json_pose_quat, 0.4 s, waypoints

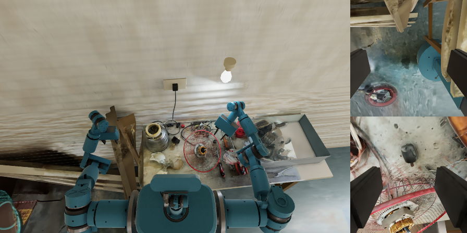R 576 -296 84, -20 33 -92, -67 -73 -12, 51. L 464 418 213, 1 -2 -100, -1 -100 2, 72. Camera -155 -5 1405, 56 1 -83, 0 -100 -1
{"right": {"position": [0.576, -0.296, 0.084], "rotation": [0.123, -0.918, 0.343, 0.155], "gripper": 0.051}, "left": {"position": [0.464, 0.418, 0.213], "rotation": [0.010, 1.000, -0.003, 0.004], "gripper": 0.072}}

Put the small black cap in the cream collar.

{"right": {"position": [0.571, -0.290, 0.047], "rotation": [0.117, -0.923, 0.332, 0.155]}, "left": {"position": [0.466, 0.418, 0.214]}}
